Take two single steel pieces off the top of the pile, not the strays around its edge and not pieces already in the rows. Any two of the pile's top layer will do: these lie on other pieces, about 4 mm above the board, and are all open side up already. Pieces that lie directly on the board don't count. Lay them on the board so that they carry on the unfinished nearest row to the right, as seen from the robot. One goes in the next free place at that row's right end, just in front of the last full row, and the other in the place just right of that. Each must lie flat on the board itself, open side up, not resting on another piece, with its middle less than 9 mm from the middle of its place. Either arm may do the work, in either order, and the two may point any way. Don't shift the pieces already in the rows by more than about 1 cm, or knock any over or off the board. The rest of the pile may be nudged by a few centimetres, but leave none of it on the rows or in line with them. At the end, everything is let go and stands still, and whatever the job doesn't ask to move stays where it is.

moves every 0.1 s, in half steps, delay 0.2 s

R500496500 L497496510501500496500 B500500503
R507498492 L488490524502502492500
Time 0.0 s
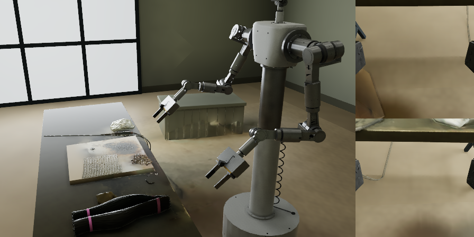C521 R463712812430569479469498595094e591669856 L540718610427564476469501595094e673671648 E500545

R507492492 L485484539505500485500
R507486492 L477474553509500480500
R507478492 L469464570510502474500
R507476492 L468460580512502468500
R507472492 L467456590513500464500
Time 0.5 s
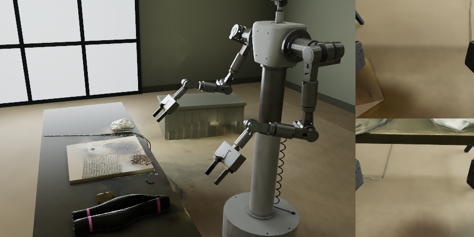C521 R463709811430569479469498595094e591668856 L540715617439576478467501594094e663670650 E500545

R507470492 L460448599513500464500
R505468491 L457446602514500463500
R506468494 L459446600514500463500e355426508
R506474494 L464450587511502466500e372422493
R507480492 L469458570510504468500
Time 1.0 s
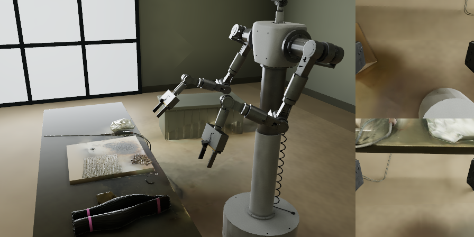C521 R463700811430569479469498595094e589668855 L533705642470595489466499594094e628660657 E500545

R507486492 L476466555511500472500
R506490494 L480474542508500475500
R506494494 L485480529505502485500e449450475
R507498492 L489488515503502490500e472468464
R507500492 L493494502
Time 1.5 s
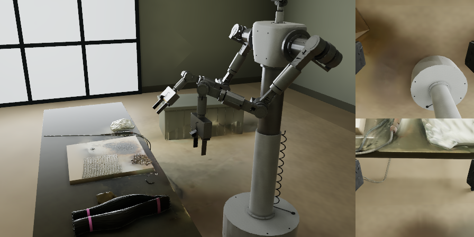C521 R463695812430569479469497595094e587667855 L528697657498600499465500594094e603643659 E500545

R507502492 L495498503
R506504494 L494498500
R506504494 L494498500
R507504492 L493496502
R504502495 L496498501
hold
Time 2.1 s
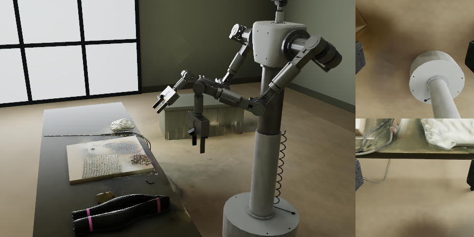C521 R463694812430569479469497595094e587667855 L527696659501600501466500594094e600639655 E500545

hold
B505498500
B509497500
B514495500
B517494500
B518493500
B518493500
B518494500
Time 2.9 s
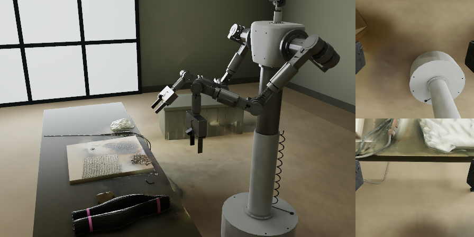C521 R460694812430569479469497595094e584667855 L524696659501600500466500594094e596639655 E500545

B518494500
B518494500
B519493500
B519493499
B519493500
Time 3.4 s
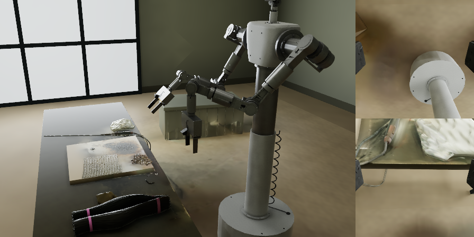C521 R454694812430569479469497595094e578667855 L517696659501600500466500594094e590639655 E500545

B518493500
B518494500
B518494500
B518494500
B518494500
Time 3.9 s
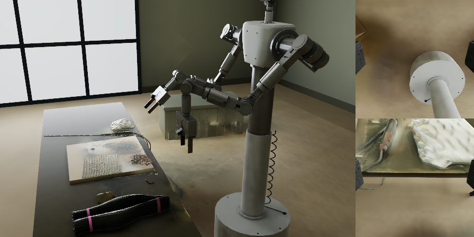C521 R447694812430569479469497595094e571667856 L511696659501600500466500594094e584639655 E500545

B518493500
B518493500
B518493500
B518493500
B518494500
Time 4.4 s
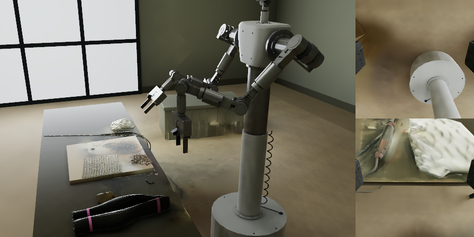C521 R442694812430569479469497595094e566667856 L506696659501600500466500594094e578639655 E500545

B518494500
B518494500
B519493500
B519493500
B519493500
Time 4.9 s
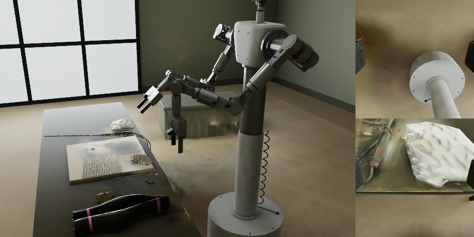C521 R435694812430569479469497595094e559667856 L499696659501600500466500594094e572639655 E500545

B518493500
B518494500
B518494500
B518494500
B518494500
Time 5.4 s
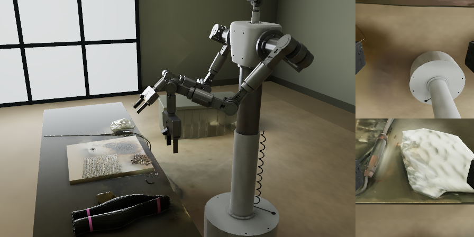C521 R429694812430569479469497595094e553667856 L493696659501600500466500594094e565639655 E500545

B518493500
B518493500
B518493500
B518493500
B518494500
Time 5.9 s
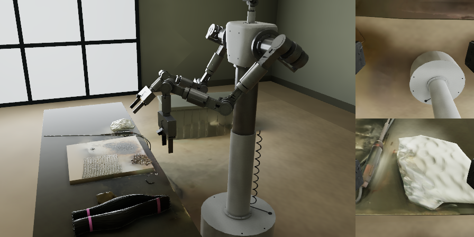C521 R423694812430569479469497595094e547667856 L486696659501600500466500594094e559639655 E500545

B518494500
B519494500
B519493500
B519493500
B518493500
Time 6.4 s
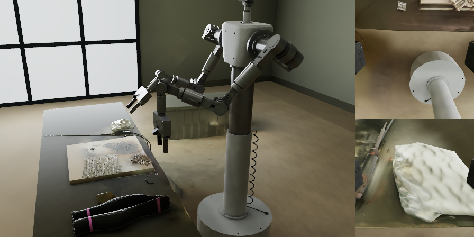C521 R417694812430569479469497595094e540667856 L480696659501600500466500594094e553639655 E500545

B518493500
B518494500
B518494500
B518494500
B518493500
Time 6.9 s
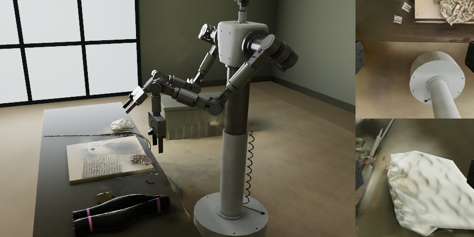C521 R411694812430569479469497595094e535667856 L474696659501600500466500594094e547639655 E500545

B518493500
B518493500
B518493500
B518494500
B518494500
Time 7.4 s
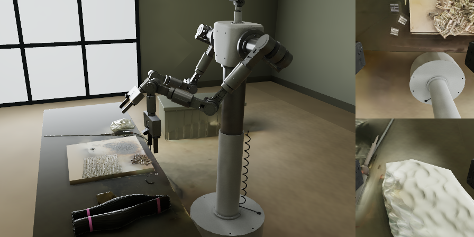C521 R405694812430569479469497595094e528667856 L468696659501600500466500594094e541639655 E500545

B518494500
B519494500
B519493500
B519493500
B518493500
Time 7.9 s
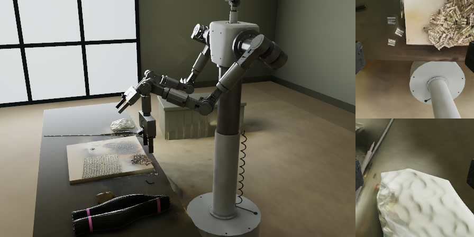C521 R398694812430569479469497595094e522667856 L462696659501600500466500594094e534639655 E500545

B518493500
B518494500
B518494500
B518494500
B518493500
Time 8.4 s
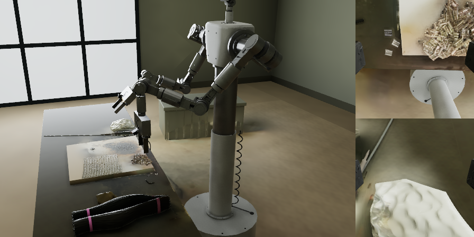C521 R392694812430569479469497595094e515667856 L455696659501600500466500594094e528639656 E500545

B518493500
B518493500
B518493500
B518494500
B518494500
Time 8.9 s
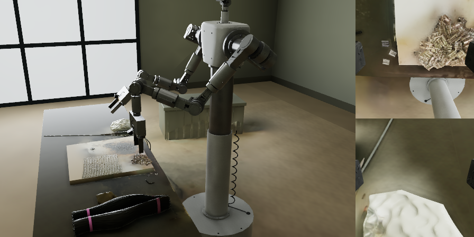C521 R385694813430569479469497595094e509667856 L449696659501600500466500594094e522639656 E500545

B518494500
B519494500
B519493500
B519493500
B518493500
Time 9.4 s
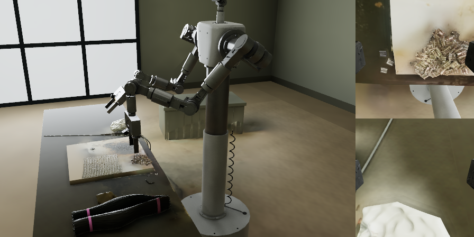C521 R379694813430569479469497595094e503667856 L443696659501600500466500594094e516639656 E500545

B518493500
B518494500
B518494500
B518494500
B518493500
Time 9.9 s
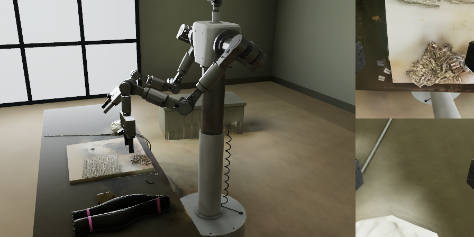C521 R373694813430569479469497595094e497667856 L437696660501600500466500594094e509639656 E500545

B518493500
B518493500
B518493500
B514495500
B509497500
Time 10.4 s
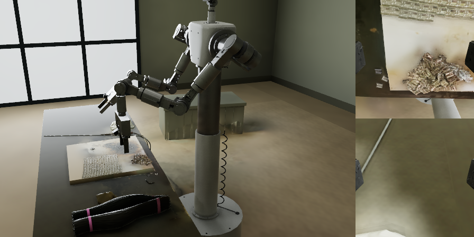C521 R367694813430569479469497595094e491667856 L431696660501600500466500594094e504639656 E500545

hold
hold
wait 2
L509504505
L519510512
L536520524
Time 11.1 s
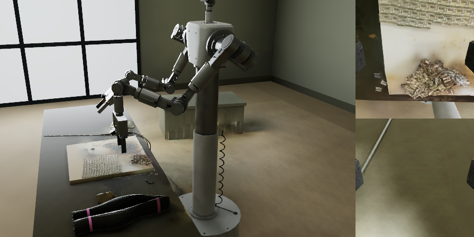C521 R364694813430569479469497595094e488667856 L428696660501600500466500594094e500639656 E500545

L550530533e543544491
L563542541e552550487
L568548545
L559548540
L544542535
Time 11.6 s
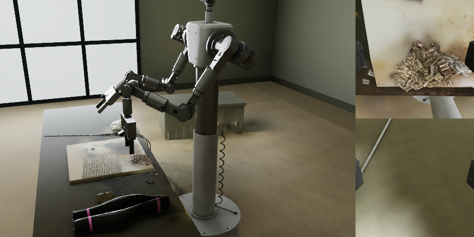C521 R364694813430569479469497595094e488667856 L439702668500600501466499594094e509648656 E500545

L524532522e524516484
L514526515e511508472
L506516506
L503508505
L501504503
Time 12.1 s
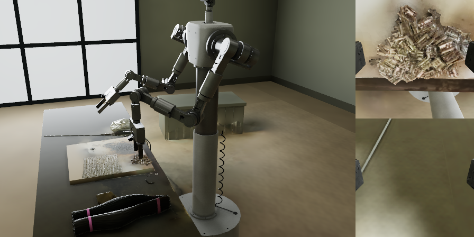C521 R364694813430569479469497595094e488667856 L447711675501600501466500594094e517654656 E500545

Le500500487
Le500498487
hold
hold
hold
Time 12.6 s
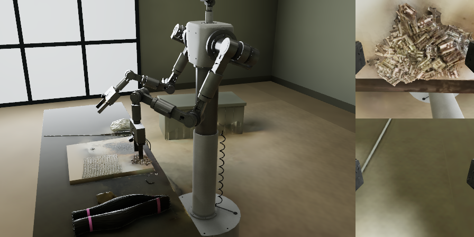C521 R364694813430569479469497595094e488667856 L448712675501600500466500594094e518654654 E500545

L494500492500498500460
L490502484500494500460
L482504469500490500460
L475508459500488500467e486486466
L479514472499486502481e490488472
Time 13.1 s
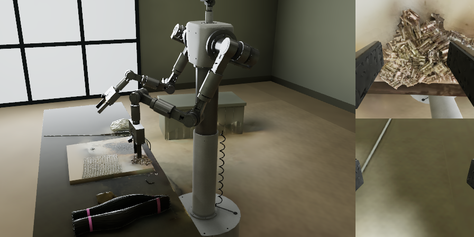C521 R364694813430569479469497595094e488667856 L446713673501600500464500593051e517654653 E500545

L486518483499486502493
L494518498500488500500
L499516504500488500500
L500510506500492500500
L501508504500494500500e497496489
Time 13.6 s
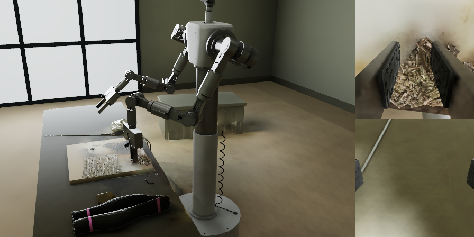C521 R364694813430569479469497595094e488667856 L442716667500600500454500589027e515652649 E500545

L501504503e495494482
L501502498
L500502500
hold
hold
